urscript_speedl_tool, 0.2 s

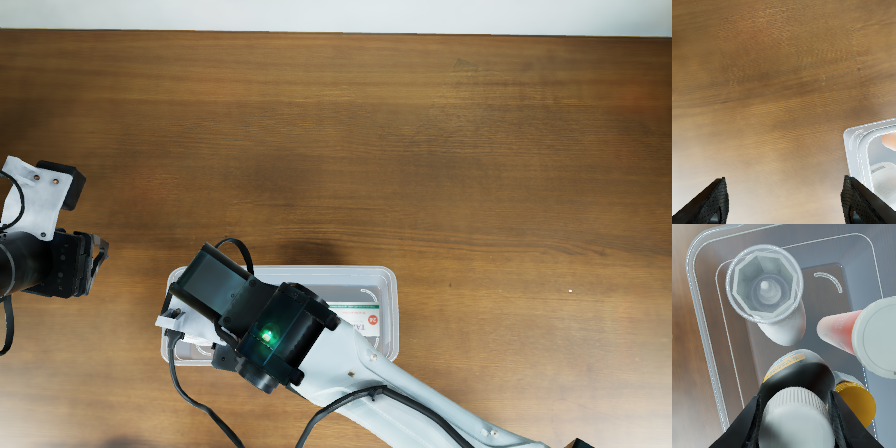R -125 653 65, -37 93 8, 20 -1 98, 30. L -305 578 150, 8 91 40, 98 -1 -19, 56. Camera 790, 0 96 29, 100 0 0

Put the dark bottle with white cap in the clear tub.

speedl(in_tool([-0.010, 0.000, 0.031, 0.00, 0.00, 0.00]), a=5) # right
rq_move(207) # right
speedl(in_tool([0.000, 0.000, 0.000, 0.00, 0.00, 0.00]), a=5) # left
rq_move(120) # left
